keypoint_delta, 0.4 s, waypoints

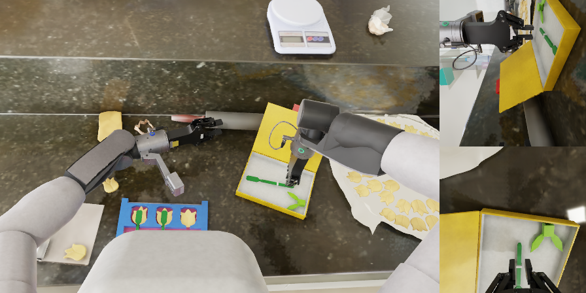R 255 803 461, 0 100 0, -21 0 -98, 14. L 61 760 584, 93 0 36, 0 100 0, 29. Camera 846, 7 82 57, 100 -9 0

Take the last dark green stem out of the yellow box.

R501524499499499494501499503 L500500500501504500501495500
